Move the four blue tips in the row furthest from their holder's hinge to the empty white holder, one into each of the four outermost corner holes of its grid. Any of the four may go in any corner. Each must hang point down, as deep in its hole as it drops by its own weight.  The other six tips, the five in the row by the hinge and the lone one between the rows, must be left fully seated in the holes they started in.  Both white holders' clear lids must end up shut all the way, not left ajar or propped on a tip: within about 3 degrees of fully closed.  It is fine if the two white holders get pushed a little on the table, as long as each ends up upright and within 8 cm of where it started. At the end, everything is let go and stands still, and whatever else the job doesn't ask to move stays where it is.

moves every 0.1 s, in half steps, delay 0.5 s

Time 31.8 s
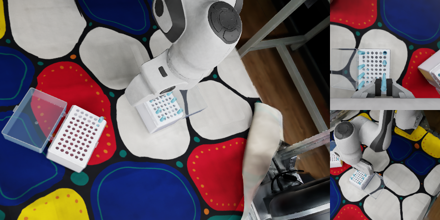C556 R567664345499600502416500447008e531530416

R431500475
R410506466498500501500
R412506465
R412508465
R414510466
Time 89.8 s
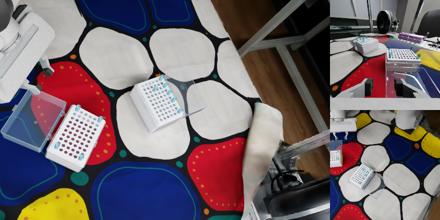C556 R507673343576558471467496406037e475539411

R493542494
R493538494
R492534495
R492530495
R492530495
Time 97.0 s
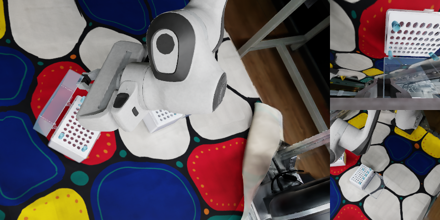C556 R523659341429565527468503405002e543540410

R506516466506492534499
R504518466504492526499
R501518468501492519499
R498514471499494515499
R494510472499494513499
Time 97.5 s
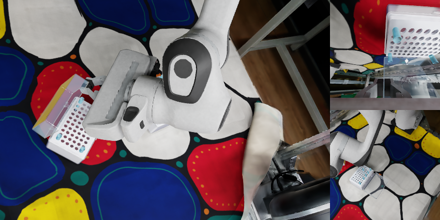C556 R524659339419550530467504406002e550548407

R494508474498494511499
R494508474498494511499
R496510478499496509499
R496510484500496506499
R496508491
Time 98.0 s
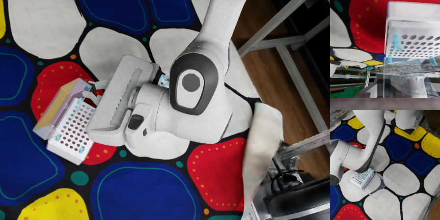C556 R526661338415543531467504406002e554554405

R497504497
hold
hold
hold
hold
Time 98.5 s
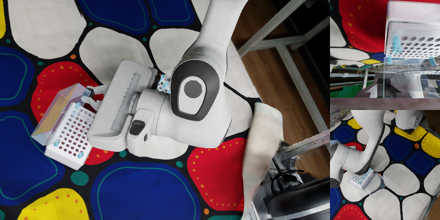C556 R525661335412539528470502405002e555556404

hold
hold
hold
R503500503499500498535
R503500503499500498535
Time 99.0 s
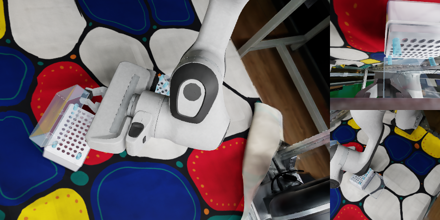C556 R525662335412537528470502405002e556557403

R503498503499500498528
R499496503499502498506
R499496503
R497496503
R497498503
R500500504
R500500506
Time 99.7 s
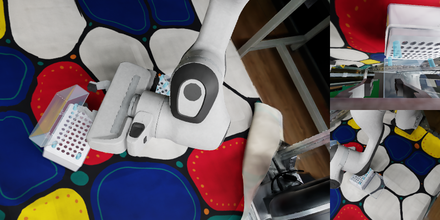C556 R525662334412538528471502404038e556557403

R525490497
R549478488
R560458484497502493500
R562442478494504485500
R536434488489506472500
R504428500488506462500
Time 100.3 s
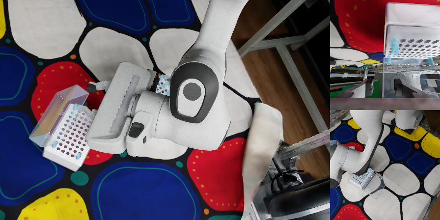C556 R525662334412539528470501405035e555557403

R469436514487506454500
R440446527486506447500
R417468540489504449500
R407486548491502454500
R410498551493500460500
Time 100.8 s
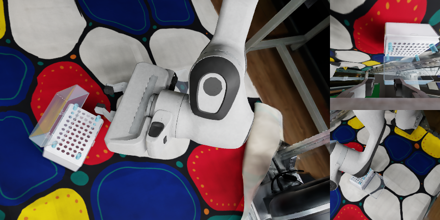C556 R533654331416547526470499405035e553552406

R423526546493498464500
R435550538494496466500
R454548526497494475500
R493548509500496483500
R529544491501496491500
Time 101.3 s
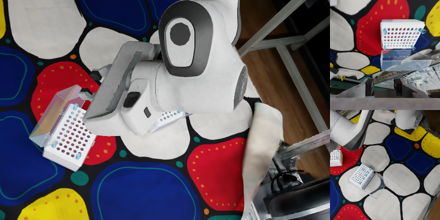C556 R522647334434571522466497406035e538535413

R562530477502496495500
R579526466503496497500
R586526456
R586528450
R584516451505500507500
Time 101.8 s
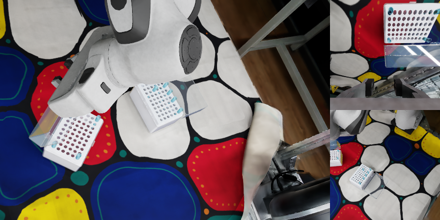C556 R513654340447583518465498406035e529529417

R582506452505500507500
R585496465507490512500
R589492481508482516500
R576494492506480517500
R577500501507474519500
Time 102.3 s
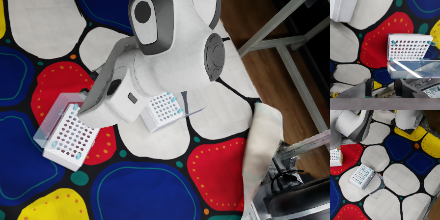C556 R527656337451586516467499406035e533531415

R576506503507470523500
R570508503505470524500
R576514503504468526500
R581516504504466526500
R575516501503468525500
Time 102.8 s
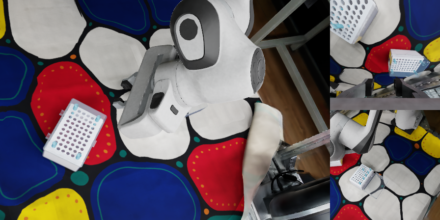C556 R543653335447584514474500403035e539534415

R580518502501466525500
R582520501499466526500
R577520499499468526500
R580526502499468526500
R584528500497468527500
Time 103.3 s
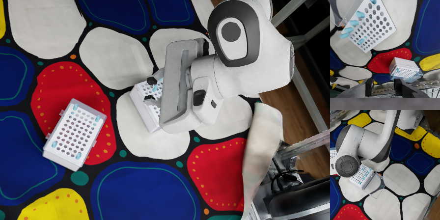C556 R558653340438578505494501400035e545536417

R581530499497470525500
R584534500495468526500
R586536501495466526500
R584536500493468526500
R586540501493468526500
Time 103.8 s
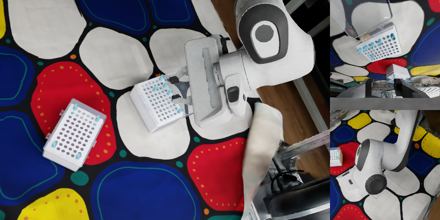C556 R573655344430571491514502401035e553539420

R588546501490466525500
R581546499490468525500
R567560496491476521500
R553568493492482518500
R542570486493488515500
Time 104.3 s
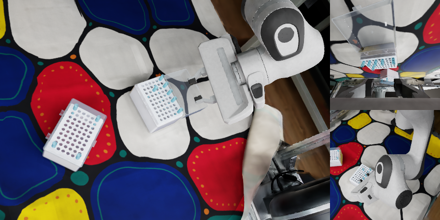C556 R588659349427564475534502406035e561545422

R532566483495490515500
R525558482494492513500
R519550482495494510500
R515542484495496508500
R513536482494496507500
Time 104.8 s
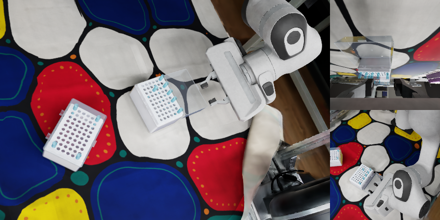C556 R600667352428557461549503413035e570553424

R511532483494496507500
R511532485496496506500
R511534485496496506500
R511534485496496506500
R511530485496496506500
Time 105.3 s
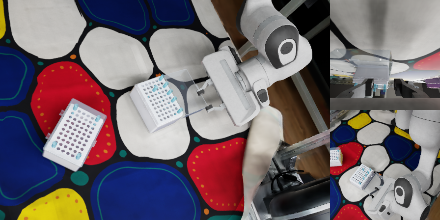C556 R602675352427555460551504414035e574560423

R511526485496496506500
R511522485495496504500
R511518485495496504500
R511518485495496504500
R511518485496496506500
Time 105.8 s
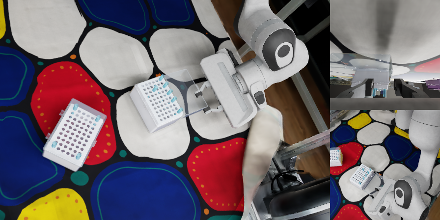C556 R602678352426554459551504414035e575562423

R510516486498496505500
R506512489
R502504493
R499496496
R497490499
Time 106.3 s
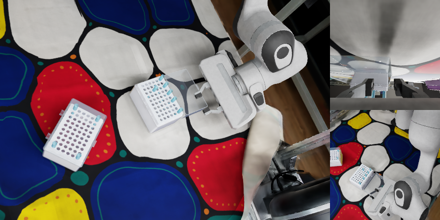C556 R603679352427554459551504414035e575564422

R497490499
R498492501
R497494503
R497496503
R497496503
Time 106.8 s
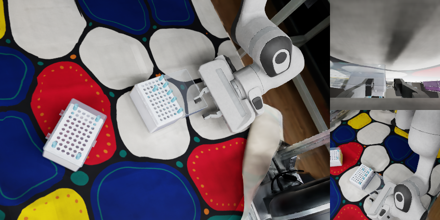C556 R604682350426552457552504415035e577568422

R497496503
R497496503
R497496503
R497496503
R497496503
R497498503
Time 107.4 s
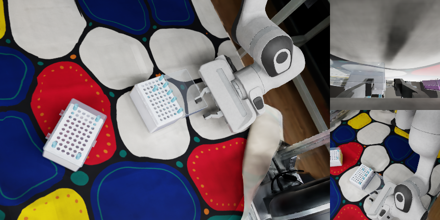C556 R604682350426552457552504415035e577567422

R495500504
R495502504
R495502504
hold
hold
hold
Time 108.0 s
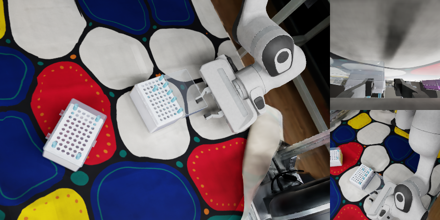C556 R604681350426552457553504415035e577567422

hold
hold
hold
R503502501499502498465
R502502499499502498465
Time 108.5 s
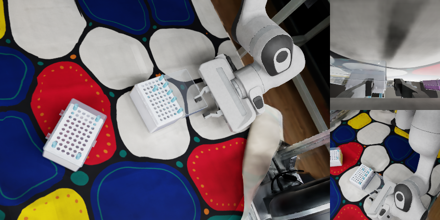C556 R603681350426551457552504415035e577567422

R502502499499502498481
hold
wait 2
R503492501505500490499
R504480500511500479499
R503472501519500467499
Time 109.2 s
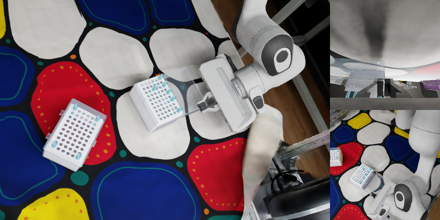C556 R603681350426552457552504415002e576566422

R497466503526500460499
R491462505530500456499
R488462507530498456499
R486462508531496458499
R485464510531496458499
R485468510531496458499
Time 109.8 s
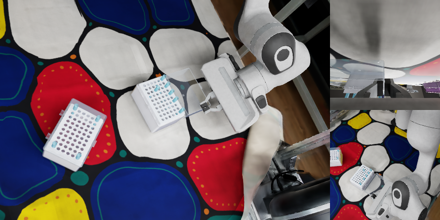C556 R605679350432561460552502415002e573562421

R485468510529494459499
R484470508529494459499
R481470507529494459499
R481472505529494459499
R480472503529494459499
